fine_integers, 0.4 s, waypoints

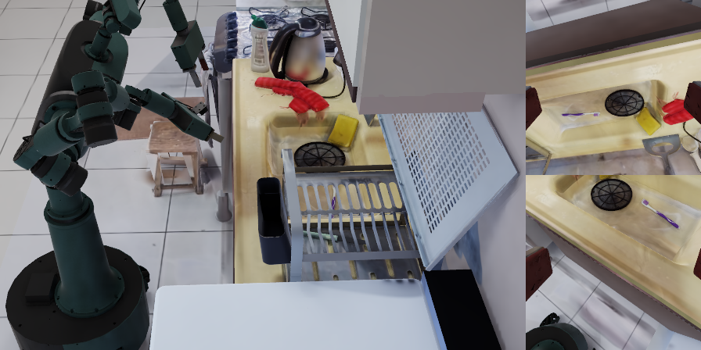R 536 -145 229, 58 41 -70, 58 -81 0, 86. L 503 140 228, 30 -5 -95, 18 98 1, 86. Base. Head 20 49. Camera 639 -1579 1270, 2 77 -64, 100 -3 0
53574,-14520,22872,-25750,-8246,-10751,8600,50254,13998,22803,2645,28190,-298,8600,0,0,0,3509,8517

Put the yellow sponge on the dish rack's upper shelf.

53575,-14519,22874,-25692,-8140,-10684,8600,50216,13970,22765,2647,28193,-307,8600,1771,713,25,3457,8477
